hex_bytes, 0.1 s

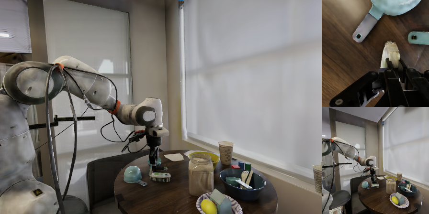R -42 351 763, -1 100 -2, 16 2 99, 13. Camera 418, 0 6 100, 100 3 0

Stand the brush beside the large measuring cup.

803802828800800800FEF
